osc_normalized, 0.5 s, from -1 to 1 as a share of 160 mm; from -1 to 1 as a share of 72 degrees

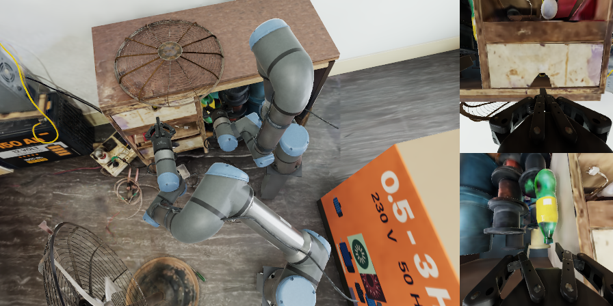R 350 -516 419, 30 -87 -39, 95 32 0, 60. L 568 -340 518, 34 -93 -11, 94 34 0, 0. Camera 213 202 1499, 3 -39 -92, -100 -9 0

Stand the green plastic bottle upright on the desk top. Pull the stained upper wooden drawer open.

[0.105, -0.175, -0.027, 0.027, 0.012, 0.095, -0.37, 0.095, -0.247, -0.012, -0.011, 0.001, 0.000, 1.00]
